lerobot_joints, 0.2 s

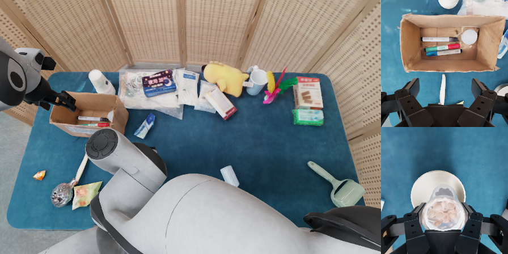R joints 52 2 6 -141 1 142 100, 248 159 136, -2 0 -100, -100 -4 2, 51. L joints 31 -15 -9 -139 -3 124 -20, 421 412 263, 0 0 -100, -2 -100 0, 79. Camera 148 -27 861, 36 2 -93, 5 -100 0
{"right_j1.pos": 52.3, "right_j2.pos": 2.2, "right_j3.pos": 6.1, "right_j4.pos": -140.6, "right_j5.pos": 1.3, "right_j6.pos": 142.0, "right_j7.pos": 100.0, "right_grip.pos": 61, "left_j1.pos": 30.5, "left_j2.pos": -15.1, "left_j3.pos": -9.1, "left_j4.pos": -138.6, "left_j5.pos": -3.1, "left_j6.pos": 123.5, "left_j7.pos": -20.2, "left_grip.pos": 92}

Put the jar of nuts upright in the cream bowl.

{"right_j1.pos": 52.2, "right_j2.pos": 6.4, "right_j3.pos": 5.8, "right_j4.pos": -139.8, "right_j5.pos": -1.0, "right_j6.pos": 146.0, "right_j7.pos": 100.5, "right_grip.pos": 13, "left_j1.pos": 30.5, "left_j2.pos": -15.1, "left_j3.pos": -9.1, "left_j4.pos": -138.6, "left_j5.pos": -3.1, "left_j6.pos": 123.5, "left_j7.pos": -20.2, "left_grip.pos": 92}
